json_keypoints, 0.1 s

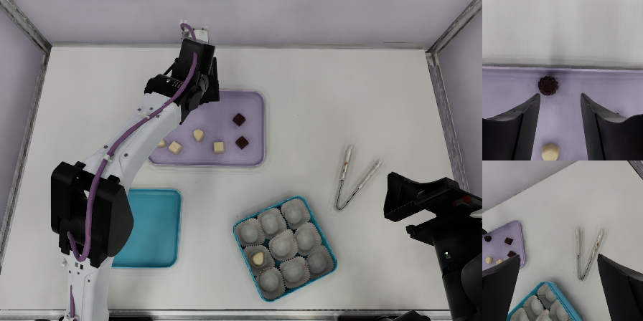R 254 -266 294, 93 -14 -33, -26 -90 -35, 86. L 566 107 69, 68 -2 -73, 0 -100 3, 43. Camera 145 11 760, 32 0 -95, 0 -100 0
{"right": {"points": [142.3, -248.8, 334.1, 268.1, -218.4, 312.7, 240.3, -313.9, 276.0]}, "left": {"points": [484.4, 109.1, 156.7, 566.2, 75.0, 69.9, 566.1, 138.2, 68.0]}}

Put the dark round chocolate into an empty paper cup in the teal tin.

{"right": {"points": [142.3, -248.8, 334.2, 268.2, -218.4, 312.9, 240.4, -313.9, 276.2]}, "left": {"points": [491.5, 117.2, 146.8, 574.1, 85.7, 59.6, 572.3, 149.5, 58.2]}}
